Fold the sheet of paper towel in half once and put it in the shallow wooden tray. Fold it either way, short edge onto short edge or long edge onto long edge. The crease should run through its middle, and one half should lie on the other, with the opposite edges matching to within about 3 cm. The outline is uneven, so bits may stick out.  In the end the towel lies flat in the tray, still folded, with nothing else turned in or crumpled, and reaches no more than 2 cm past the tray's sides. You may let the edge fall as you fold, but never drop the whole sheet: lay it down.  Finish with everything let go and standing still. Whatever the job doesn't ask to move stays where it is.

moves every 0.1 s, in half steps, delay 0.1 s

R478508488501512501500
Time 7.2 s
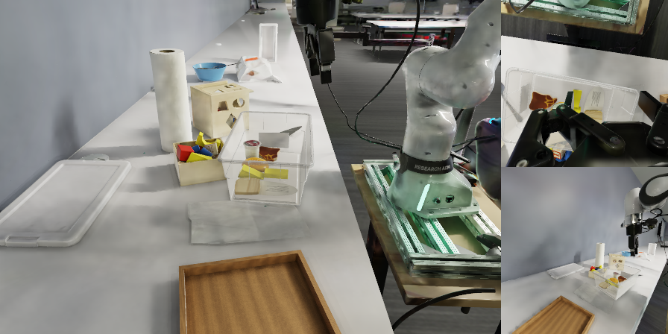C528 R543546439515599495506494400087e650470455

R457516476501524501500
R433522461503536503491
R417524448503542503491
R421518455503538500493
R415514455503540500496
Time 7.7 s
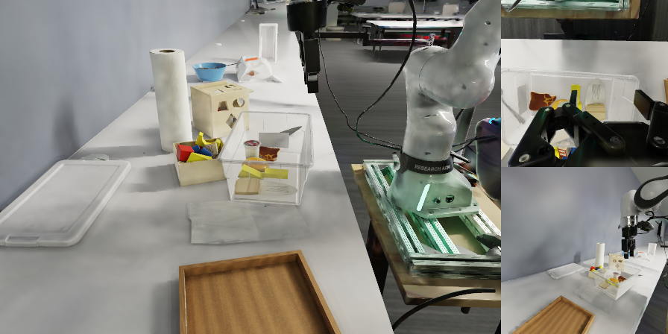C528 R536549434512599495491496400078e645468453

R410512453501542501500
R417510457500538503500
R414510454501540501495
R411512451501544501495
R418510455501538501500
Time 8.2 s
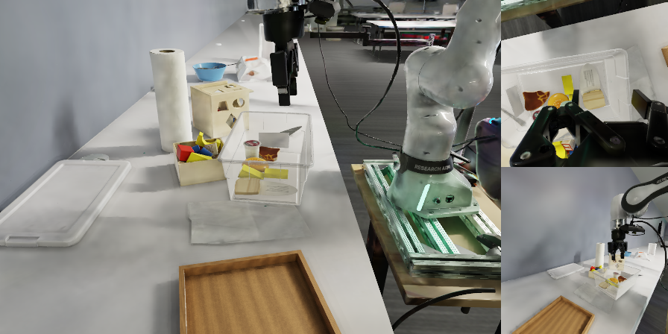C528 R523553426510599495468499405071e632464450

R415514453500540503495
R411516451500544503495
R421514458499538501500
R418518455499540501495
R413522455501544501495
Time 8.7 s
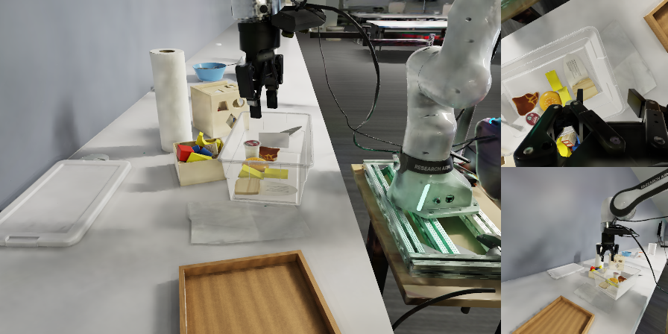C528 R511556418508600495447500415063e619463448

R423518462501538501500
R420526462503540503495
R416532467506542503495
R429528476506536503500
R426538476506538503500
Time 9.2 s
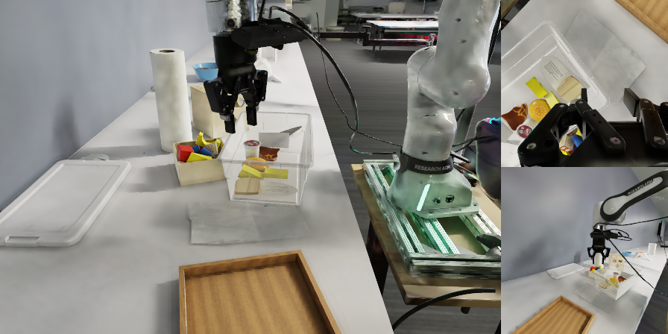C528 R500562411506600494428500431054e606463448

R423546476507542504500
R434538482506534503500
R437550482506532503500
R436558483504532504500
R432568482504536504500
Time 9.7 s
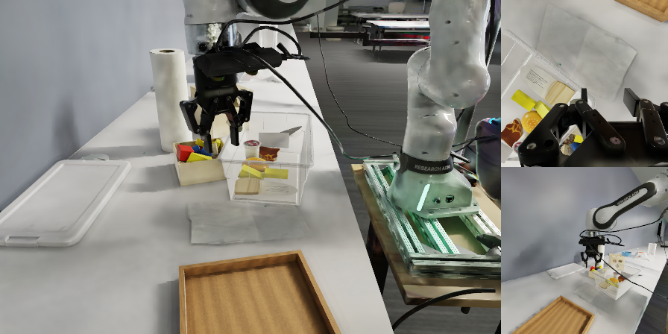C528 R490570406504600495414501449054e594466448

R433578480504536504500
R436584480506536503500
R439584480506534503500
R449566484504526504500
R452556487504522504500
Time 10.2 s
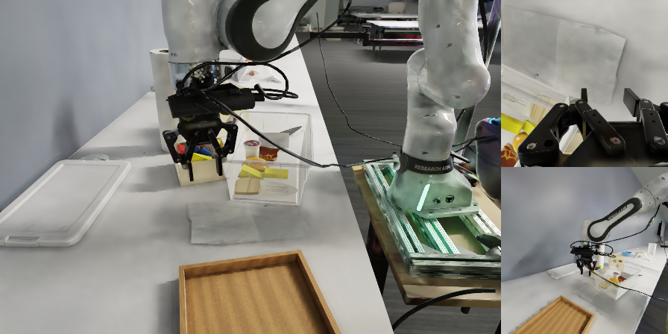C528 R482585404502600497405501468054e581470448

R456546491504520504500
R459538494504518504500
R462534494503516506500
R466528495502514504500
R470522496502512504500
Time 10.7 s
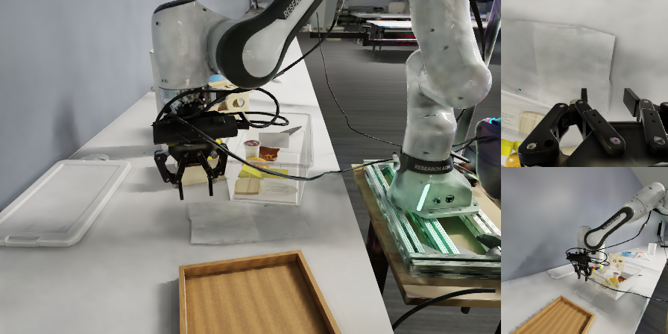C528 R477594402502600498402501479054e573474447

R472518498504510504500
R472516498504508504500
R473516496504508504500
R474516498503508506500
R476512499503506506500
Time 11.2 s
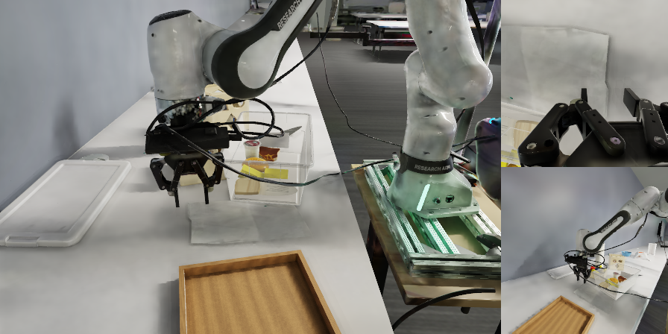C528 R475598401502600498401502484054e570477447

R480508500502504504500
R482502502
R482498502
R483498500
R484498502
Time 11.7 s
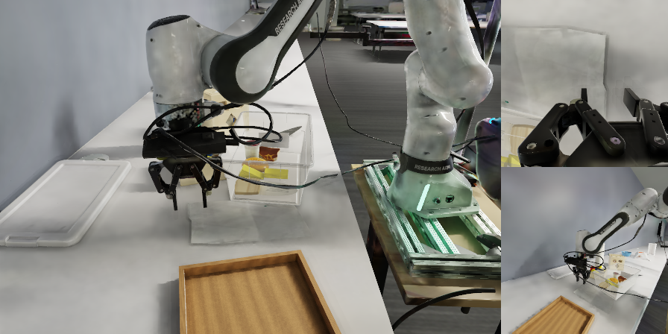C528 R474599401501600498401501486054e569477446

R487500502
R492500500
R494500500
hold
hold
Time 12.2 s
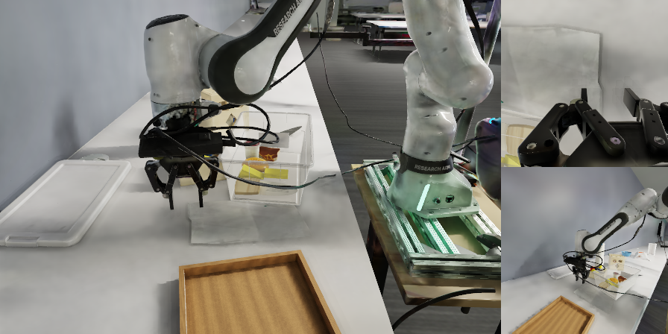C528 R472599401500600499401500486054e568478446

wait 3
R504504496
R507508493
R507510490
R508512488503502500500
R510514487
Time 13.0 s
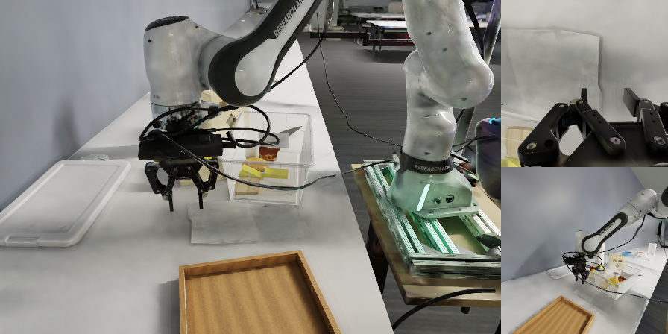C528 R473600400500600499401500487054e568478446

R508512488
R508512488
R508514488
R508512491
R507516496
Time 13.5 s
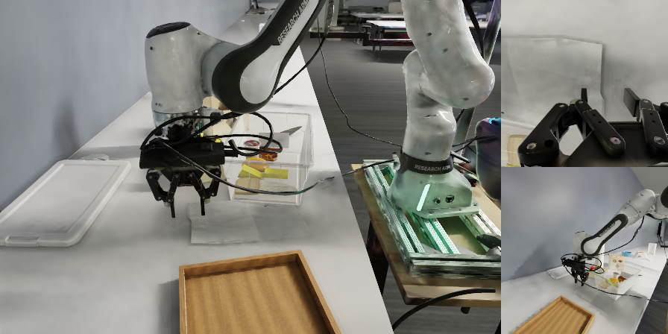C528 R474602397500600500401500487054e567479445

R507518498
R504518501
R506520503
R506520503
R506518503
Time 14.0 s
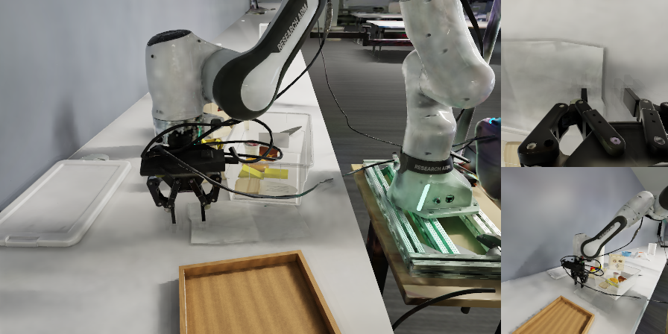C528 R474605397500600500401500487054e566480444

R506520503
R507520501
R507518501
R507520501
R500500500
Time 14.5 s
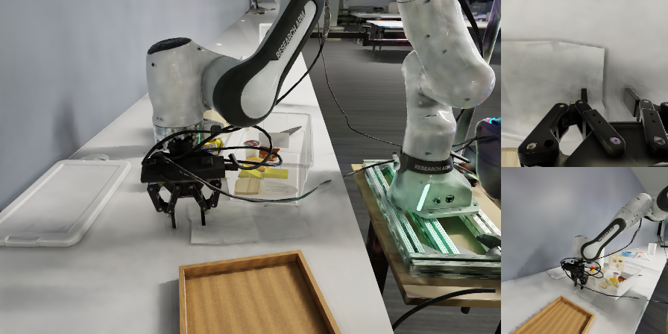C528 R474607397500600500401500487054e564481444

hold
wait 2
R501500501500500500460
R501500501500500500460
R501502501500500500460
R504504501500500500460
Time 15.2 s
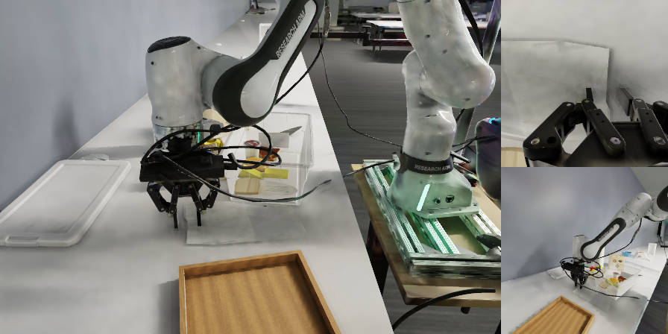C528 R473607396499600500401499487036e564481444

R506506503501500499469
R510508504500500497478
R510510504500500497488
R510508504500500497492
R510508504500500497492
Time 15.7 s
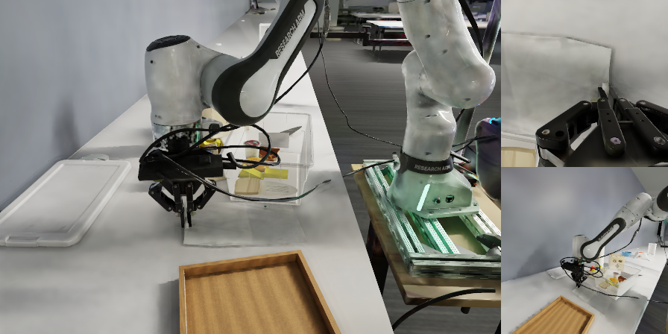C528 R472606396499600500401499487008e565481444

R509508503500500497492
R509508503
R509508503
R509508503
R509508503
R509508503
R509508503
R509508503
R509508503
R509508503
R509508503
R509508503
R509508503
R510486498
R510464493
R510426484
R509388476500498497492
R508352472
R509330470497498497492
R509318476
R511314483496494496492
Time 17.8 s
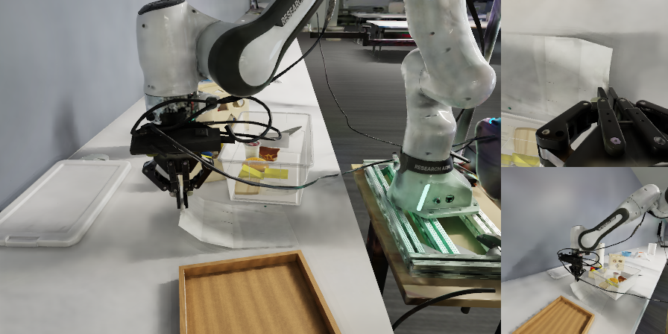C528 R472590393499600502401499487008e570477443

R510314487496492496492
R511316488494492494492
R514322477494492494492
R516326463494492494492
R520338447493490496492
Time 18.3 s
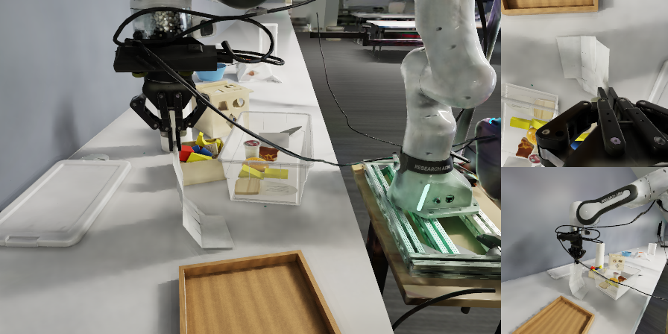C528 R472559392498600503401499485008e578472443

R521350434491490495492
R526372414493492493492
R529390397493494493492
R527430388493496493492
R523462383493498493492
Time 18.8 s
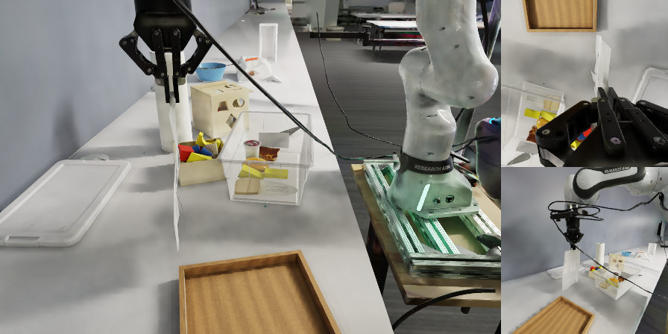C528 R475536381498600502402498482008e579472441

R517486392496498493492
R515498398497498494492
R513498402
R515494403
R516494405
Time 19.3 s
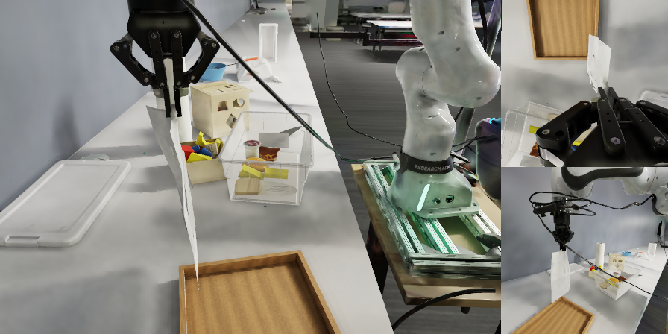C528 R480537361500600500402500481008e574476434

R518494406
R516494413
R510492435
R509490445
R506488453
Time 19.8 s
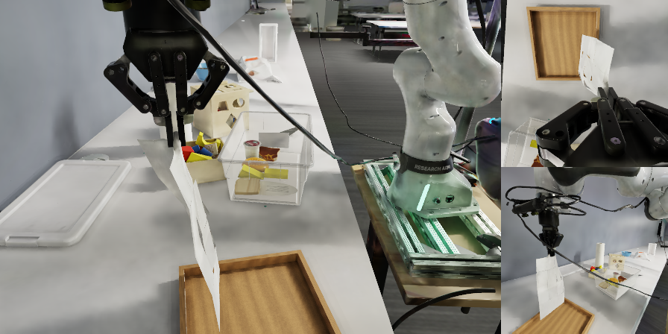C528 R483540345500600501402500481008e570482427

R506486459
R506484462
R506484467
R506482473
R505482477
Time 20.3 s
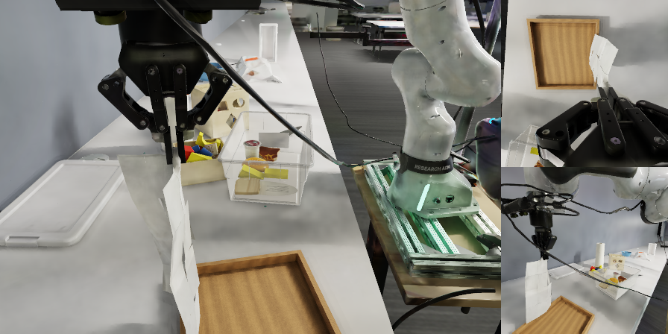C528 R484541338500600501402500481008e568486422

R505482480
R505482480
R507482481
R505482486
R504480493
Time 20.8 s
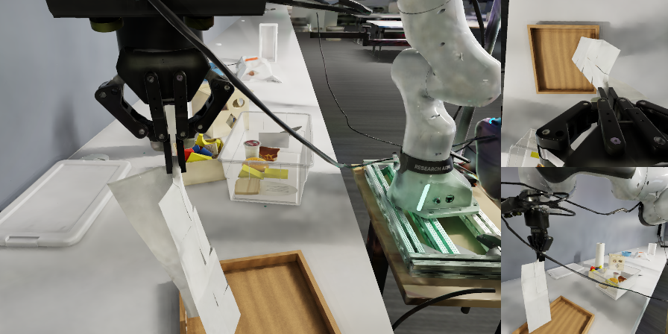C528 R485542334500600501402500481008e567488420

R503478497
R503478500
R503478500
R503478500
R503480500
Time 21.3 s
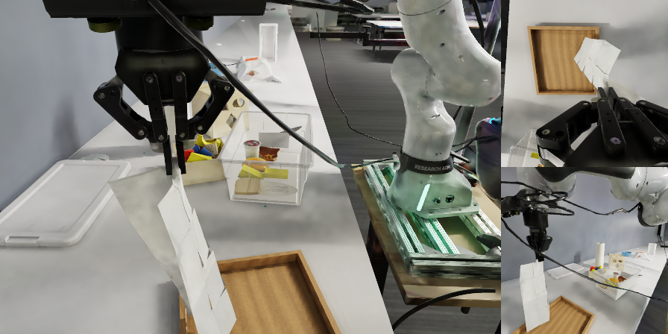C528 R485542334500600501402500481008e566489419

R501486499
R501494499
hold
R500504500
R500504500
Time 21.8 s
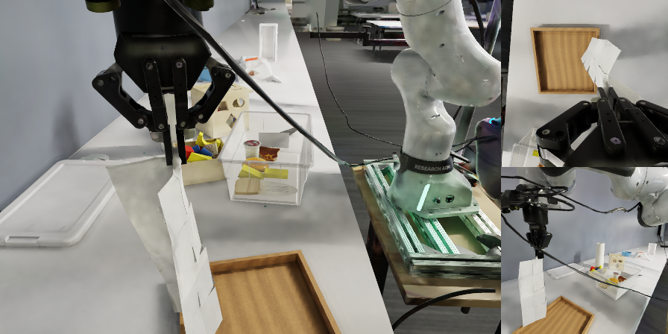C528 R485539334501600500402501481008e566489419

hold
hold
hold
hold
hold
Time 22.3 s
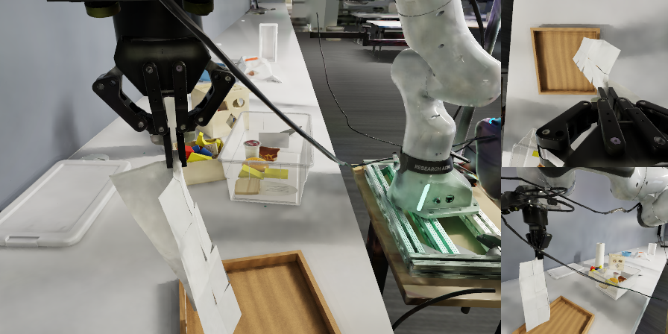C528 R485540334501600500402501481008e566489419

hold
hold
hold
hold
hold
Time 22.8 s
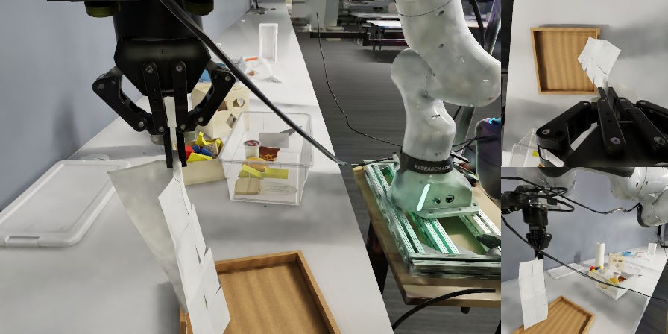C528 R485540334501600500402501481008e566489419

hold
hold
hold
hold
hold
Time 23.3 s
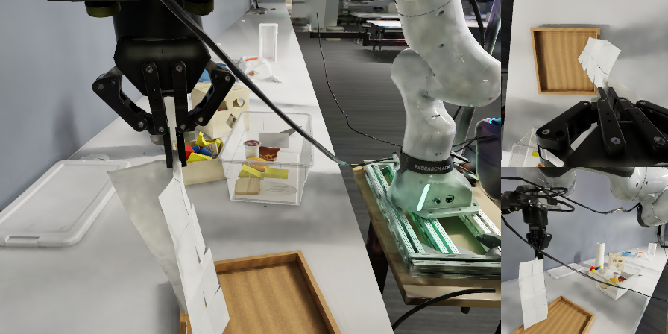C528 R485540334501600500402501480008e566489419

hold
hold
hold
hold
hold
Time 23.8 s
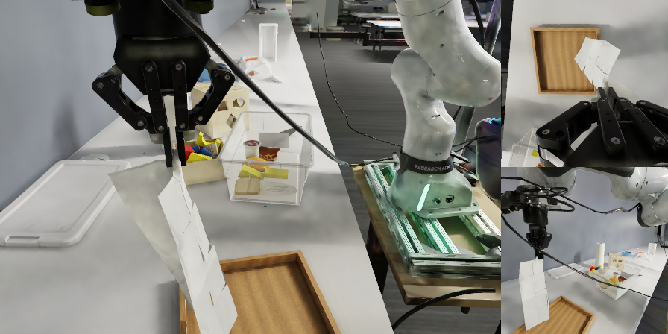C528 R485539334501600500402501480008e566489419

hold
hold
hold
hold
hold
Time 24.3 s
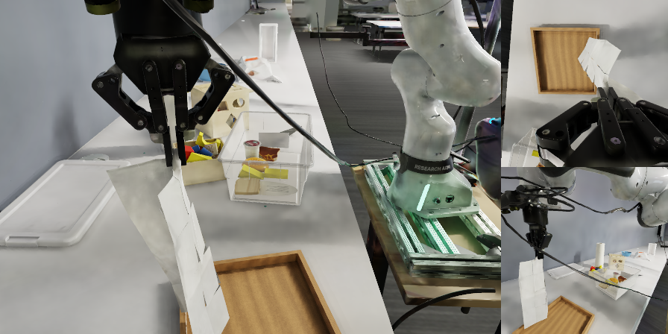C528 R485539334501600500402501480008e566489419

hold
hold
hold
hold
hold
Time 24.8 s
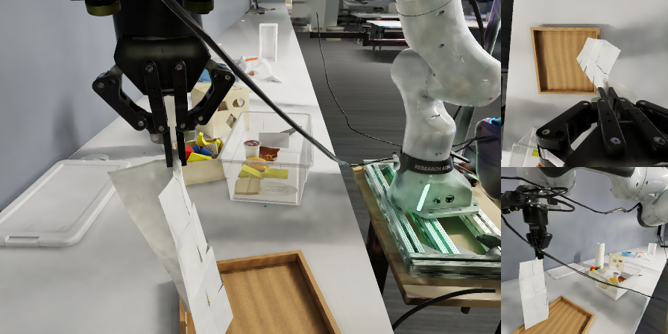C528 R485540334501600500402501480008e566489419

hold
hold
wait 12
R497498506490500499492
R497498511482502496492
R499496518473502494492
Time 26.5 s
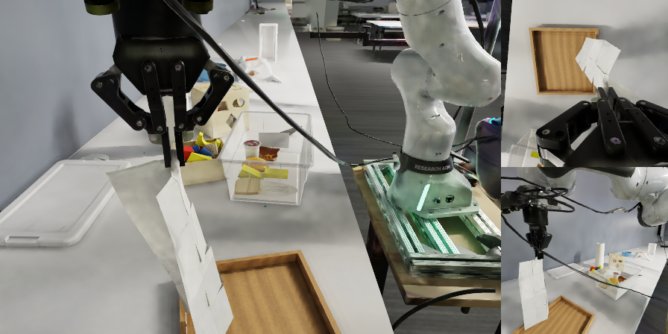C528 R484540333500600498402500480008e566488420

R503494525470500491492
R508492530469500492492
R512494528469500492492
R516496524470500494492
R516496521472500492492
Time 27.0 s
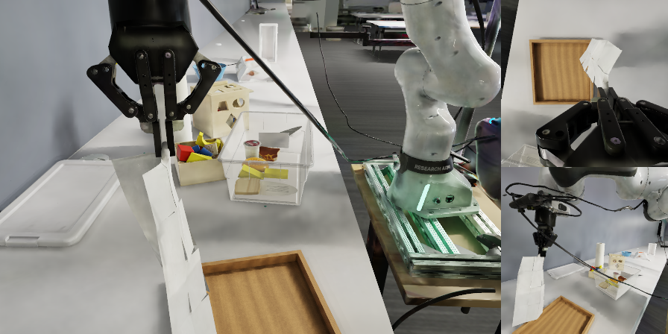C528 R482538337503598480402499481008e569481430

R516496515477500495492
R513496512477500495492
R512494511474500495492
R510492507477500495492
R509492505484500496492
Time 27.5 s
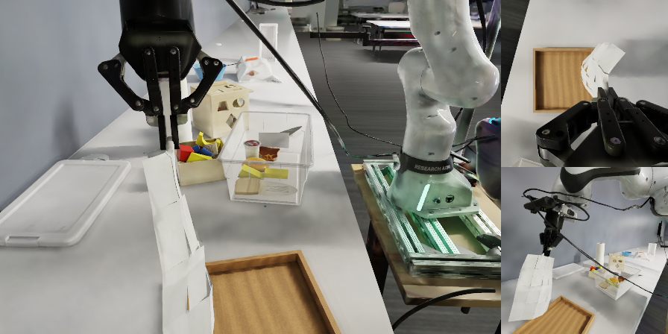C528 R482538341505594466402499481008e574476436

R508492500490500496492
R510492493494500497492
R508492488494500497492
R507490490494500497492
R504492493
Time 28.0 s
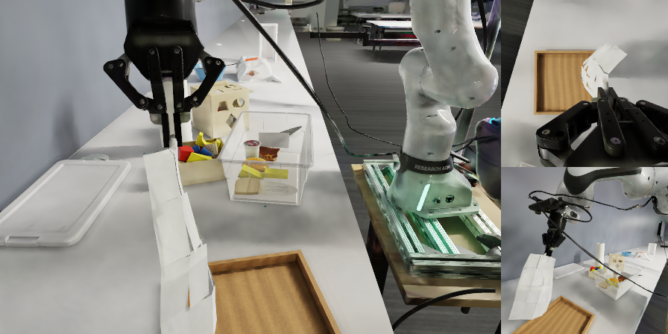C528 R483538342506593463402499481008e575475438

R501494496
hold
hold
hold
hold
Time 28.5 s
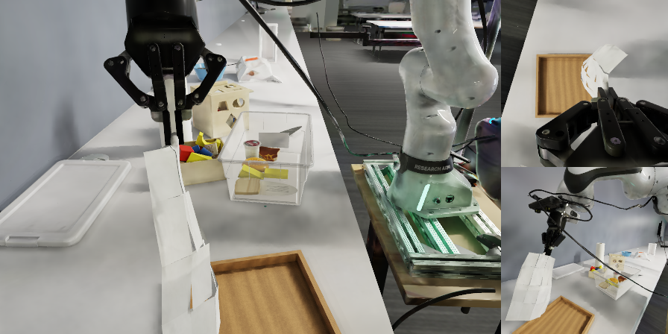C528 R483537341507592461402500481008e576474438

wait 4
R505516513510500501492
R511530527520500502492
R529548533531500505492
R548560537540500508492
R570558525543502507492
R584550514541502509492
R588542504537504508492
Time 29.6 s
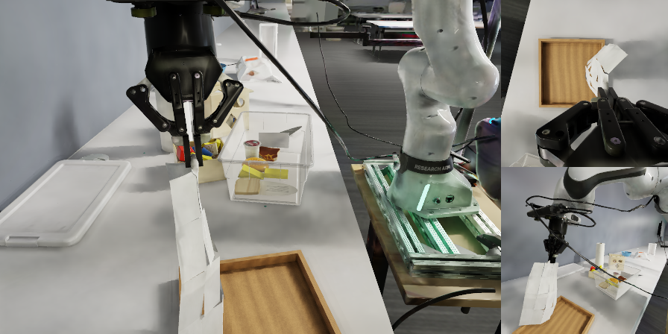C528 R490546343506596474402501480008e578474437

R586538497533504509492
R579542495530504509492
R573548495530504509492
R568556498524504509492
R564562500521504509492
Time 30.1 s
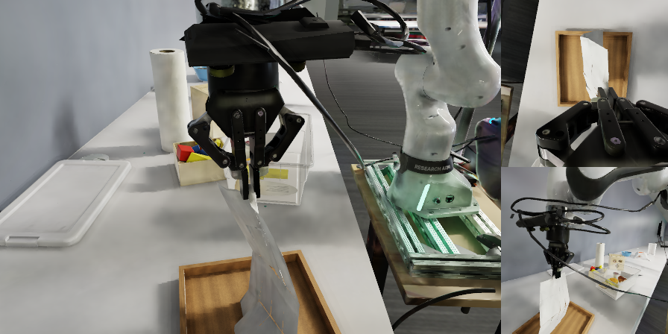C528 R506555340504599490402502479008e584472434

R538546503514504508492
R527546506512504508492
R520544508510504510492
R517544508507504510492
R511532505507502510492
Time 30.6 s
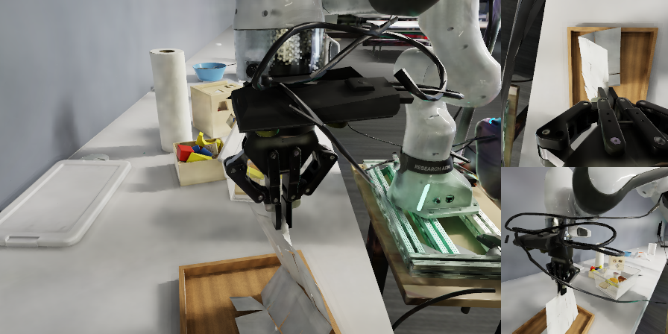C528 R515565339504600497402504480008e585471433

R509528505504502510492
R504522504504502510492
R503520506504502510492
R502520504504502510492
R502518504504502510492
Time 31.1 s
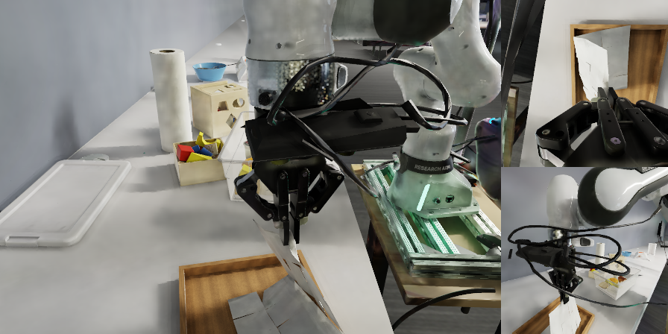C528 R517571340504600498402503481008e586471433

R501516501504502510492
R501516501503500508492
R501514501503500508492
R499510501504500507492
R497504500504500507492
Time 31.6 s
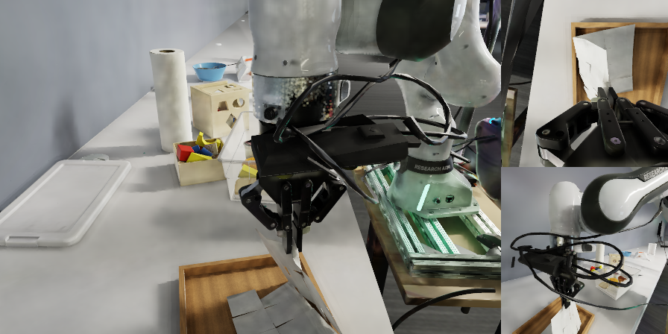C528 R518574340503600498402503481008e586471433

R496500499504500507492
R494498497503500508492
R494498497503500508492
R496498499504502507492
hold
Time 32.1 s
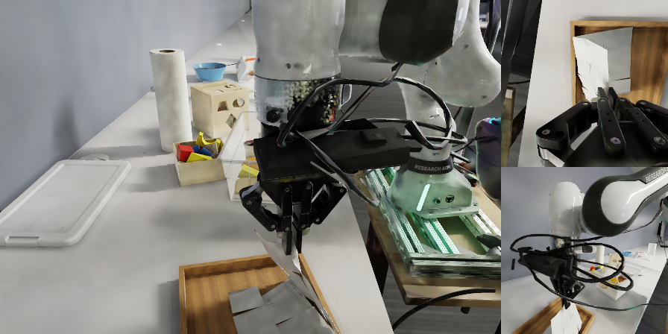C528 R518575340502600499402501481008e586471432

hold
hold
hold
hold
R483516498500498500492
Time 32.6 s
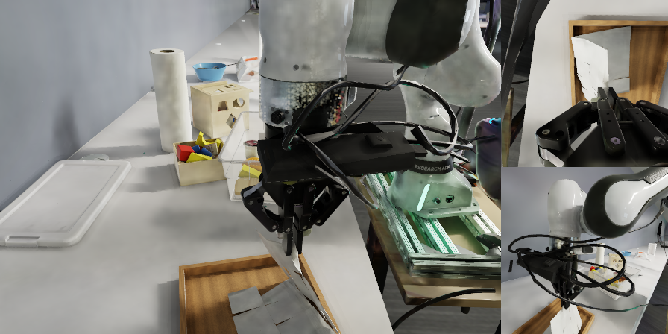C528 R518575340500600500402500481008e586471432

R467534494500496500492
R450556488500494500492
R439576480500494500492
R444574474499494499492
R441578469497494497492
